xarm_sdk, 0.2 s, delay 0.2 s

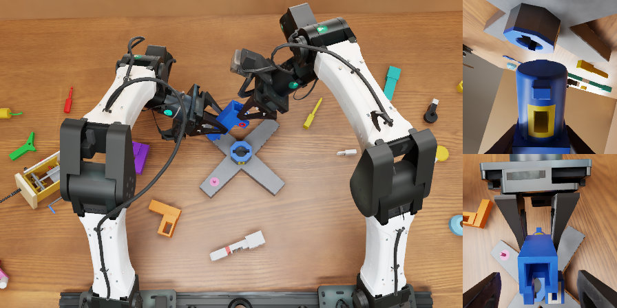R 390 0 186, -14 71 -69, 96 -9 -28, 58. L 376 46 123, -19 -86 -47, 96 -7 -26, 30. Camera 21 36 913, 34 -1 -94, -2 -100 0
right.set_servo_cartesian([390.5, 0.1, 186.0, -157.9, -41.6, 69.7])
right.set_gripper_position(510)
left.set_servo_cartesian([375.8, 45.9, 122.7, -150.8, 57.2, 110.9])
left.set_gripper_position(263)

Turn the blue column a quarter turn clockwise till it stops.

right.set_servo_cartesian([390.0, 3.7, 182.2, -158.0, -41.7, 69.8])
right.set_gripper_position(509)
left.set_gripper_position(0)
